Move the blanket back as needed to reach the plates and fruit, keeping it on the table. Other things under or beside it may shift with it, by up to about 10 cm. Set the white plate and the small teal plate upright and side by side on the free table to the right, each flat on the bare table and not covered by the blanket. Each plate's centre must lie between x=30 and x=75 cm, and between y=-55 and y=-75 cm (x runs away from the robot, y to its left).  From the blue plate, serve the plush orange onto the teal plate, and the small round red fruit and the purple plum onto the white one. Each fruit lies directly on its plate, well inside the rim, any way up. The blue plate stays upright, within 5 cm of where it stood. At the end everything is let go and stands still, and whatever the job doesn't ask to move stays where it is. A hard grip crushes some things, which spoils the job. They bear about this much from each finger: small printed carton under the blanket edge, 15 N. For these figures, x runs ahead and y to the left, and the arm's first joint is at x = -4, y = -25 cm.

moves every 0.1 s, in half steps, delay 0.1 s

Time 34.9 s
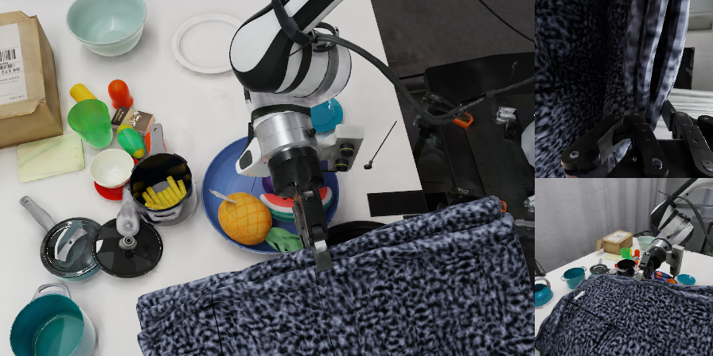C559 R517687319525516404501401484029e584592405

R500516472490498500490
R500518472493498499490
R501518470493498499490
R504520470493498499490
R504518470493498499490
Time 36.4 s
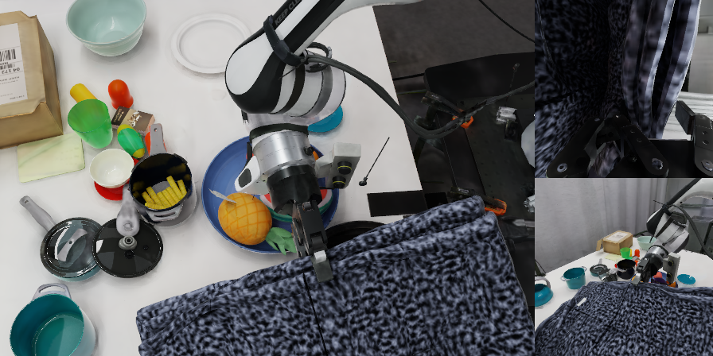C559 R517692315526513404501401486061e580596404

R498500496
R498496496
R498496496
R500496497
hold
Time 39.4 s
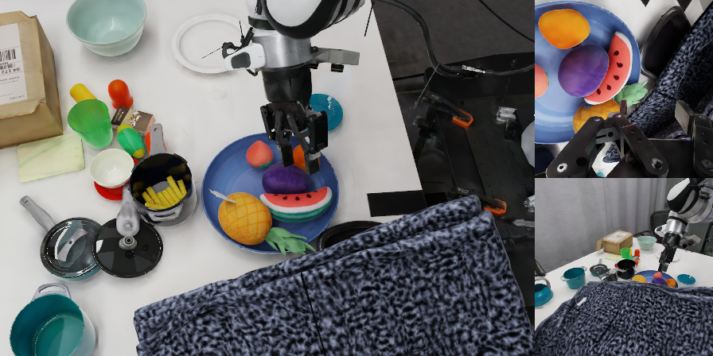C559 R511702373514581443561448440061e601581406

R541514612546478529522
R541516612546476526520
R541518612544474525510
R540522611542470521500
R539524608542470518500
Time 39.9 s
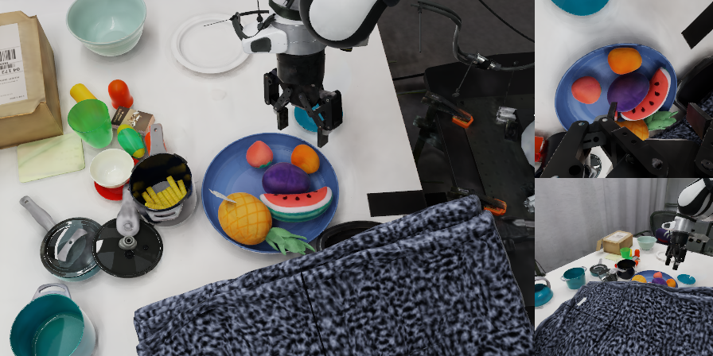C559 R513707390505595468576476440083e608577404

R536516580533476511500
R532516572529478508500
R529514566526478506500
R529514566526480506500
R526510557522484505500
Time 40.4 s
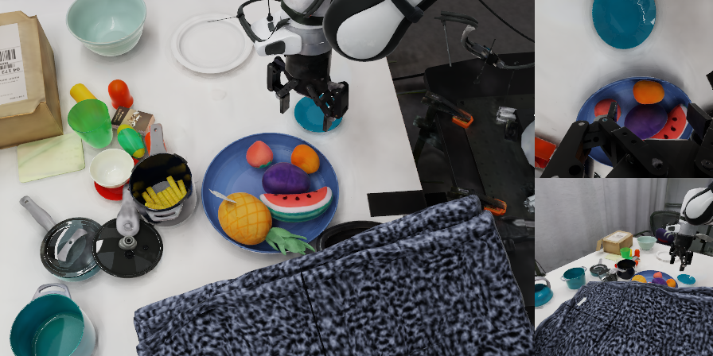C559 R514711402502599485585490448083e609577405

R526508551519486505500
R525506546518488504500
R525506543516488502500
R524504540514490501500
R523504539514490501500
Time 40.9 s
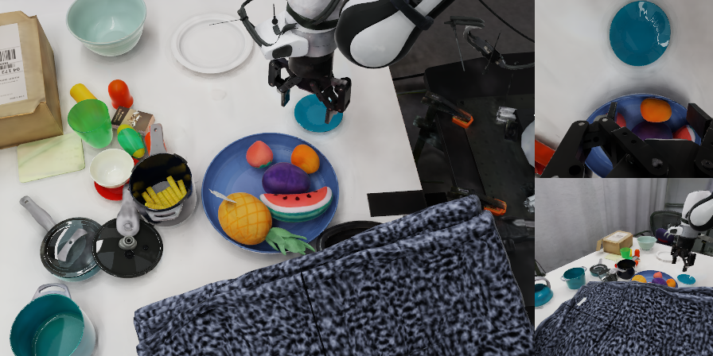C559 R515713407501600493588496453083e609577405

R521504537514492501500
R521504537514492501500
R521504532512494502500
R520502526509496502500
R520500523507498501500
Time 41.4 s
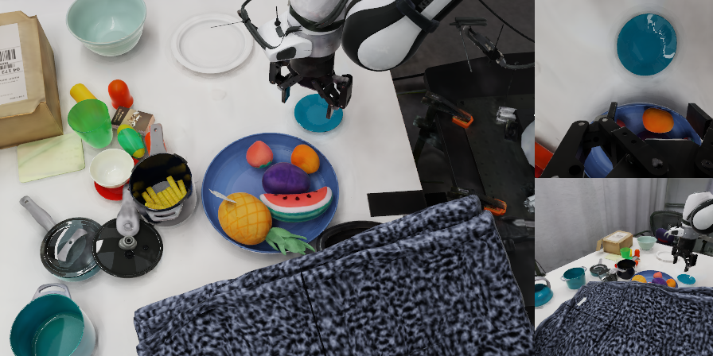C559 R515714410500600497590499457083e609577405

R519500521506500499500
R519498521506500499500
R519498521506500499500
R518498517
R514494508
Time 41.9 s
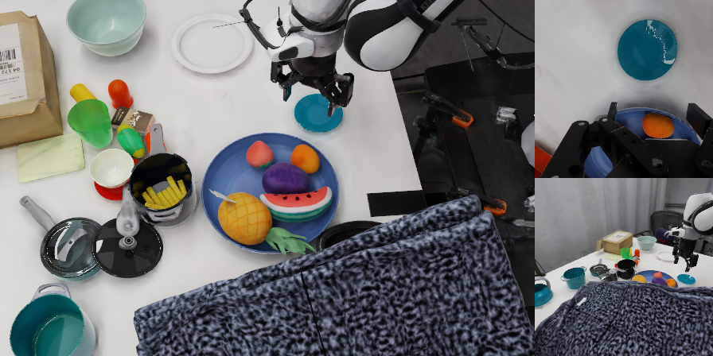C559 R517715412500600499591499458083e610576405

R510492503
R506492499
R503494500
hold
hold
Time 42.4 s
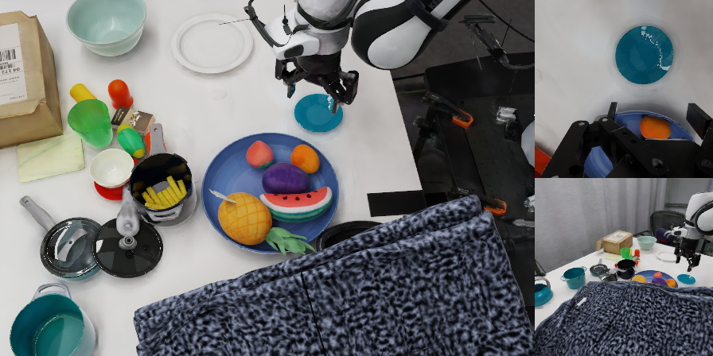C559 R518714413499600500590500457083e611576405

hold
R497504500
R497504500
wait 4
R503530500500488500500
R506554499500476500500
R508578499500466500500
R510592497500462500500
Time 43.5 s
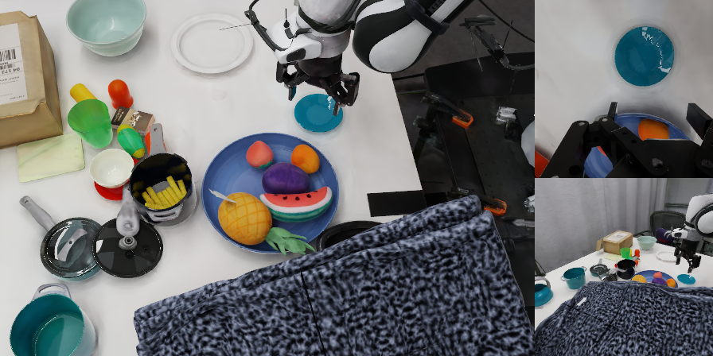C559 R519718413500600500593500463083e608577405

R507598498500468500500
R501598498500476500500
R498588499499484502500
R494580501499490502500
R492560501499492502500
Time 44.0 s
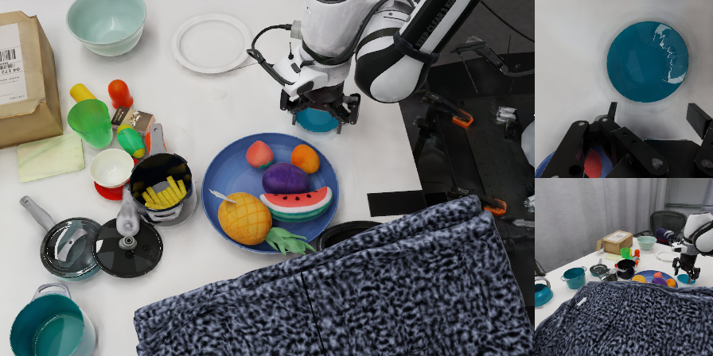C559 R521735412500600500597500475083e598582407

R490544503499494502500
R490524515
R490512528
R493504541499494502500
R495502547499494502500
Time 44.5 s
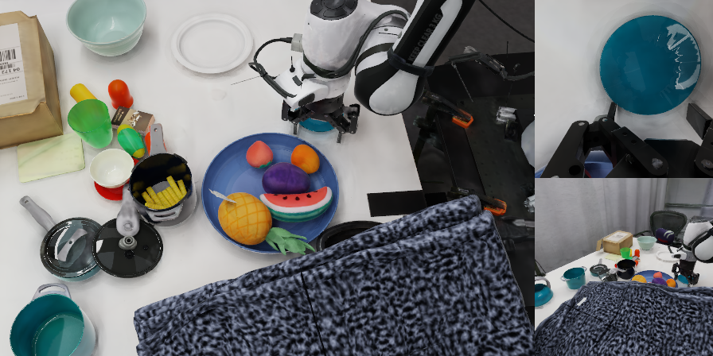C559 R522740413500600500597500476083e593585408

R491502557499486502500
R485502560499478502500
R478502572499466502500
R472504583498458499500
R469506590498462499500
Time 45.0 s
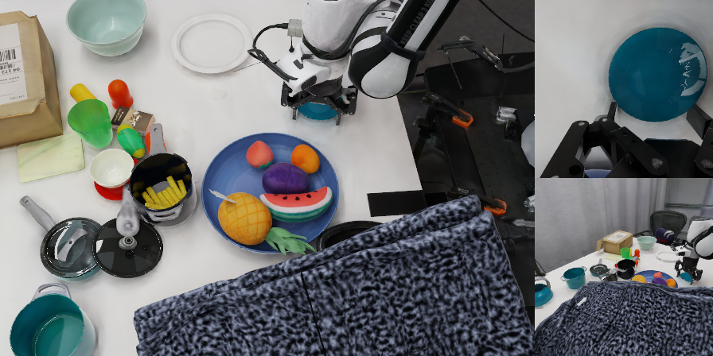C559 R521740425499600501599501488083e593586413

R466506591497466498500
R466506588497476498500
R464506584497484498500
R464506581497488498500
R464506581495492496500
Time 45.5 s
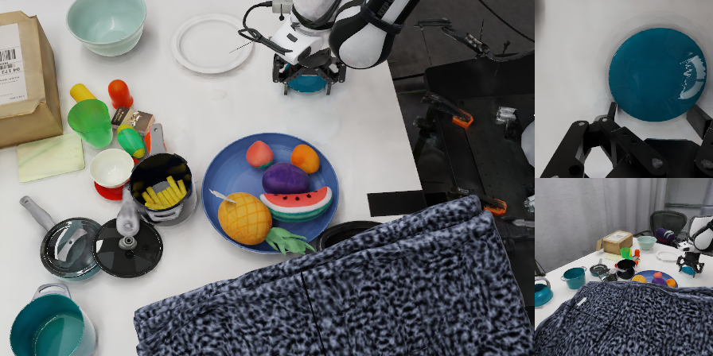C559 R516740443499600502600501501083e591589420

R464506581495494496500
R462506583495494496500
R462506583496494499500
R464508581496494499500
R472508557496496499500
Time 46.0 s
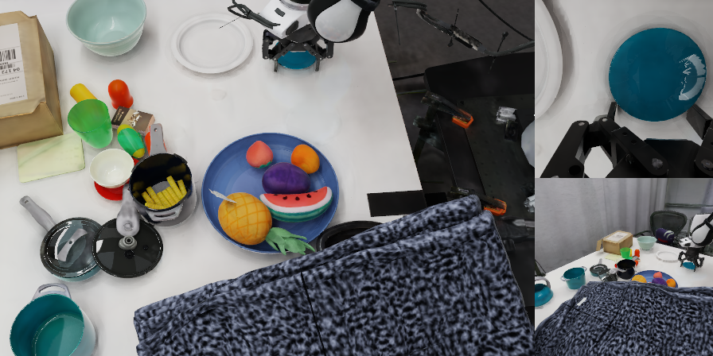C559 R511739459499600502600501502083e589592426

R474508548494496498500
R476506543494496498500
R479504529494496498500
R481496521494496498500
R486488512494496498500
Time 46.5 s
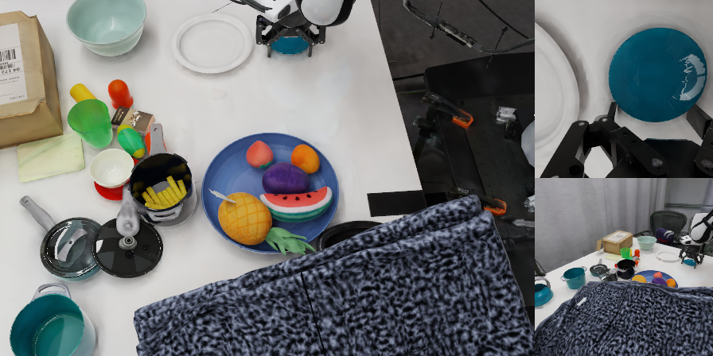C559 R508740467499600502600501502083e588595430

R488466496494496498500
R492448484496496499500
R497452482496496499500
R501460483496496499500
R506474487496496499500
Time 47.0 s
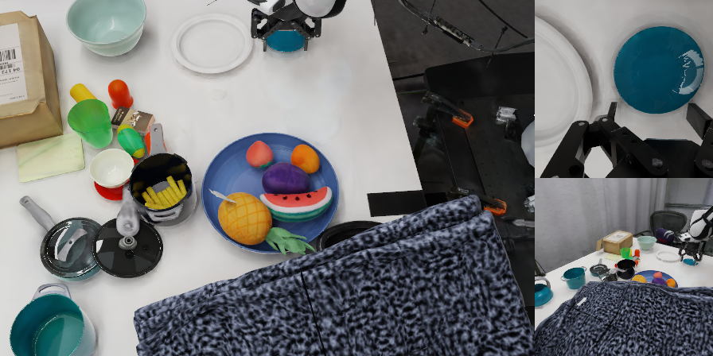C559 R506735467499600502600501502083e588594429

R507484488494498498500
R510490487494498498500
R509490489494498498500
R507488491
R505490494
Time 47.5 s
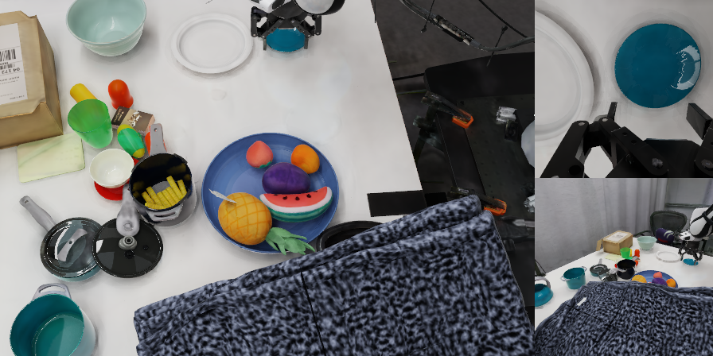C559 R506734466500600501600499503083e589593429

R504492495
R502498497
R501500496
hold
hold
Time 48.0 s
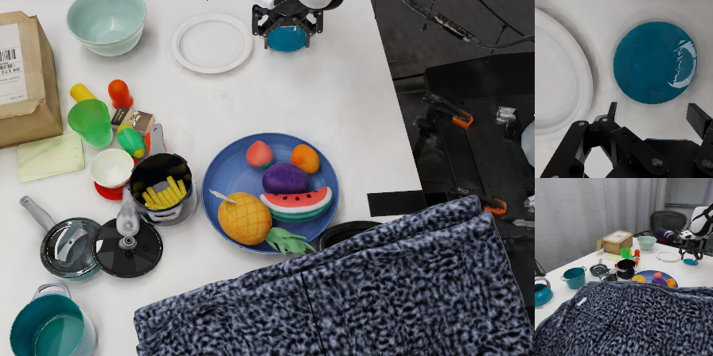C559 R507733465500600499600500503083e591592429

hold
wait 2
R498464499
R500428497
R502414471502512501500
R507414447502524501500
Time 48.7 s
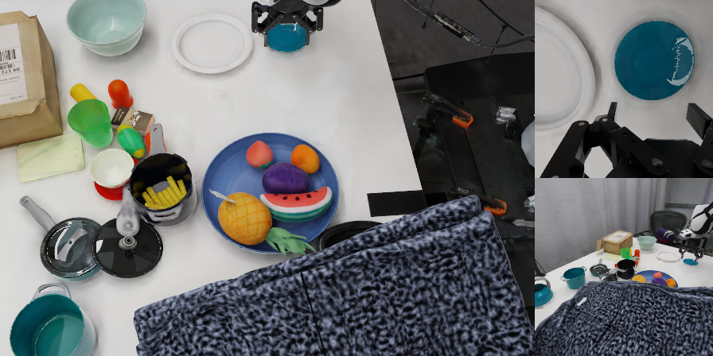C559 R506727465500600499600500503083e593590427

R514438422500536500500
R519462405501542498500
R520478398501546498500
R518484400501548498500
R516486403501548498500
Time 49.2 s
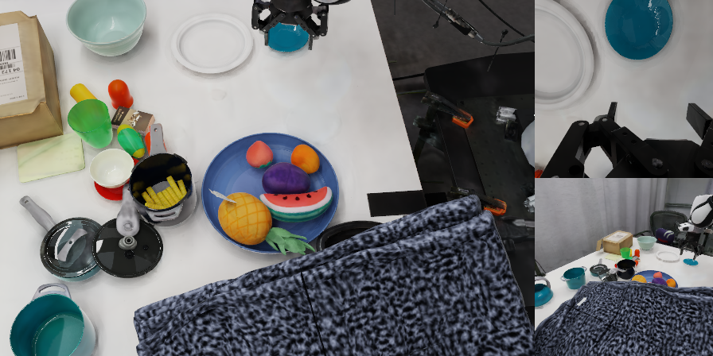C559 R508718449500600499598499480083e599583419

R514484409503548500500
R513482410503548502500
R511482409503546502500
R509482408503544502495
R507484408502542504495
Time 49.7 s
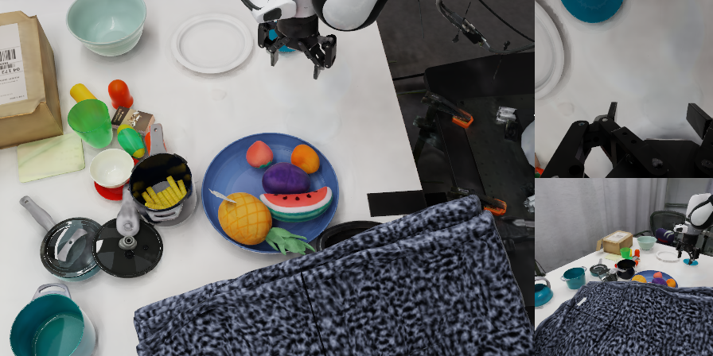C559 R511716431502600499589498455082e603580412

R507486408502540504500
R507486408503540505500
R507488408503538505500
R504488408503534505500
R500490436503526505500
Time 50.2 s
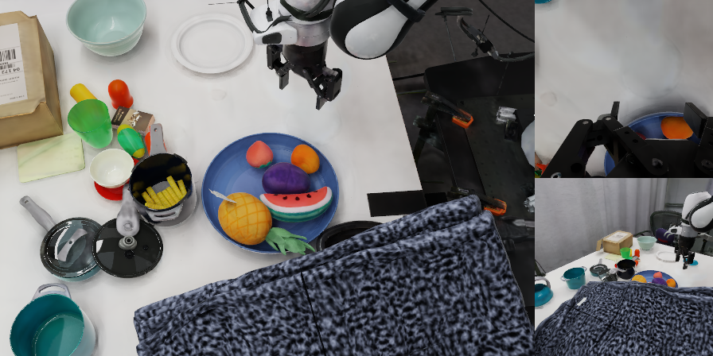C559 R514714413502600498578497437078e607578407

R498492445503522505500
R497494452503522505500
R496496453503520505500
R496496461503516505500
R492496465503514505500
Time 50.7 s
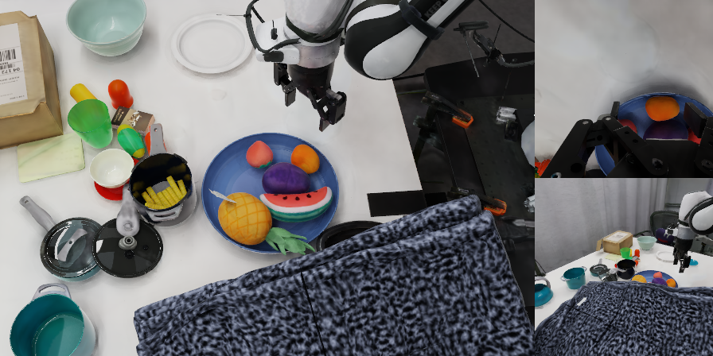C559 R515713403502600498571498429078e609577404

R492494471503512505500
R491496475503512505500
R490496477503510505500
R492496478503510505500
R492496478503510505500
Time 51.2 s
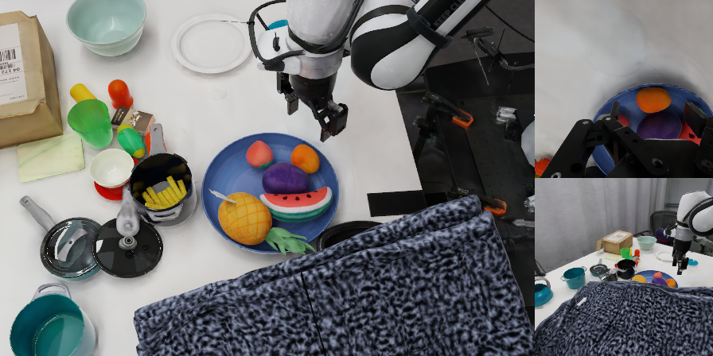C559 R516713399502600498567498426078e610576403

R492496478503510505500
R491496483503508505500
R490496490503506505500
R489496494503506505500
R490498497503504505500
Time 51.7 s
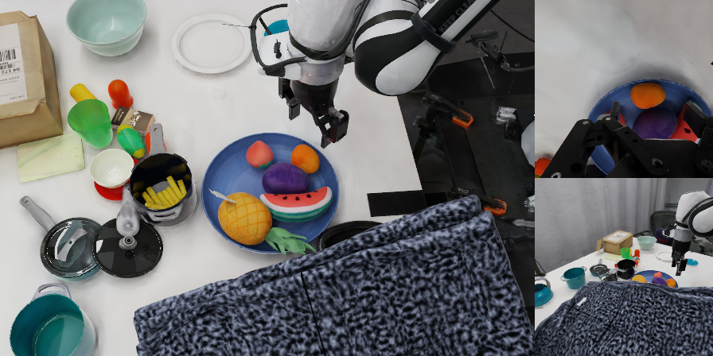C559 R516713396502600498565498424078e610576402

R490498497503504505500
R490498497503504505500
R491498498
R493498502
R496500505
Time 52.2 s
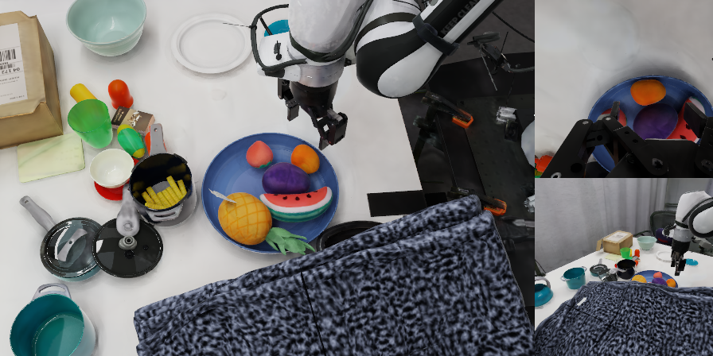C559 R515712395500600499564499423078e610576402

R498500506
R501500506
R499500504
hold
hold
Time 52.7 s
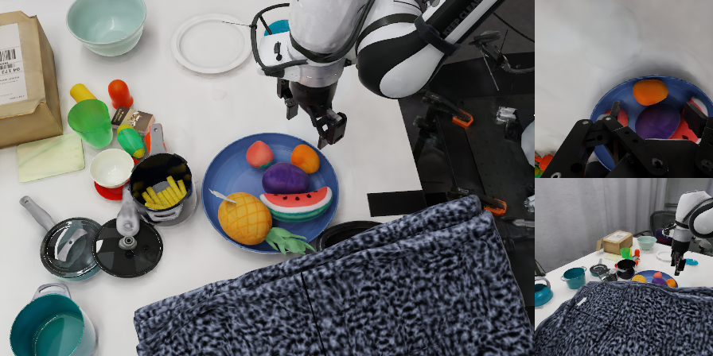C559 R515712396499600500564500423078e610576402

hold
hold
R499524492500494500500
R495548483500486500500
R495570481498484499500
R493586479500484497500
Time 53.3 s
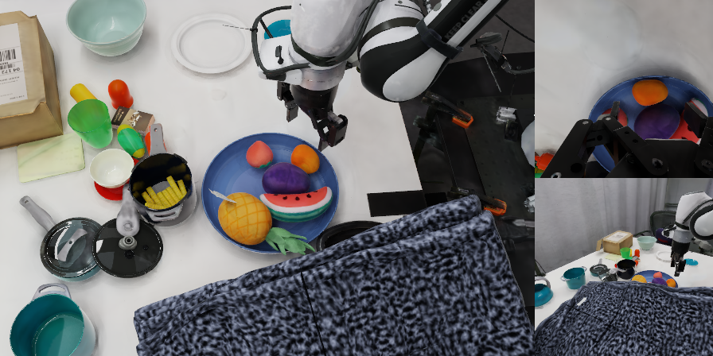C559 R515715394498600501566502425078e608577402

R491592485498488496500
R491590493497490498500
R490582497498494499500
R487574500
R488556498
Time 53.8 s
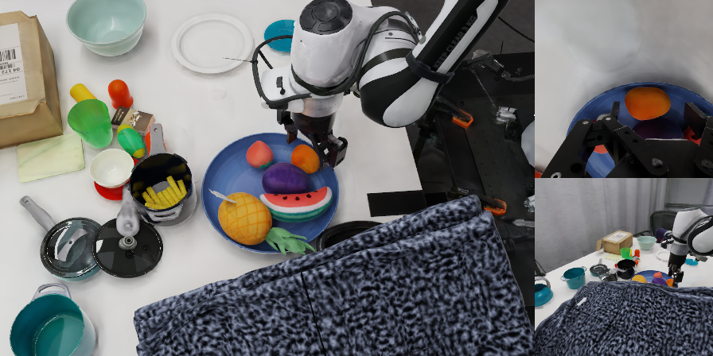C559 R516729393499600501570501429078e599581403

R487542497
R485526496498500499460
R484518498498502499460
R486514499498502499460
R486512499498502499460
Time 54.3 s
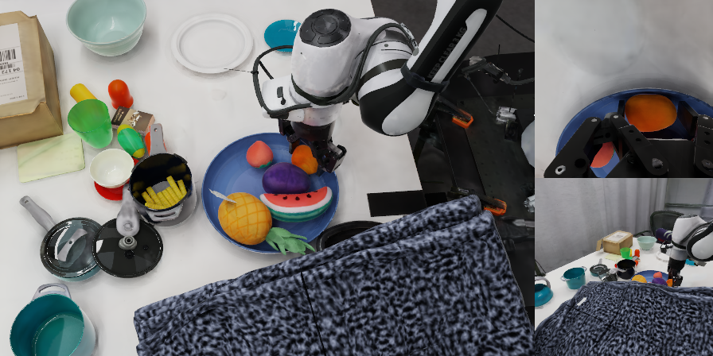C559 R516732393499600500571501429056e596583403

R487512497498502499460
R488514498498502499460
R488514498498502499460
R493512499500500497460
R496510499
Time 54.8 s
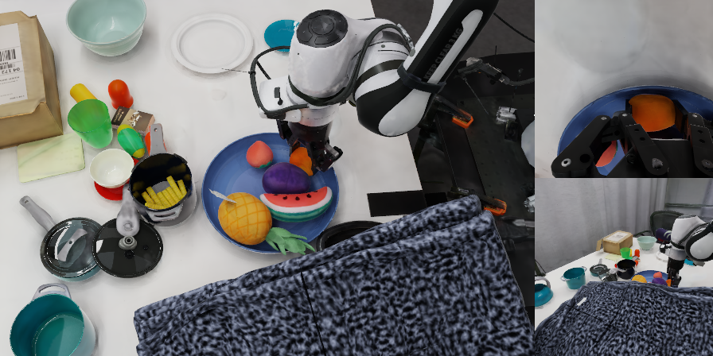C559 R514733392499600500570501429050e595584403

R500508500
R504506501
R507506501
R507482501
R507460501
R507434508
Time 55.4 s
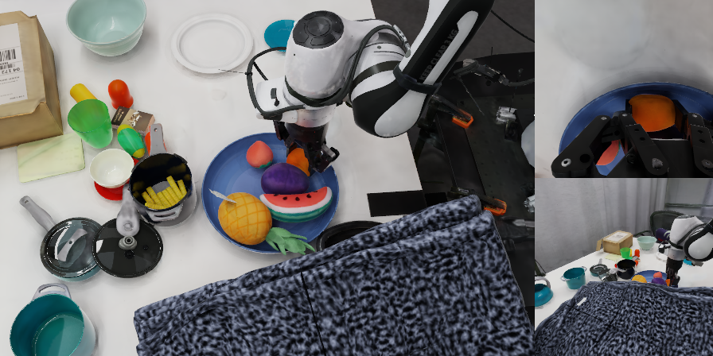C559 R513733392499600500570501429050e595584403

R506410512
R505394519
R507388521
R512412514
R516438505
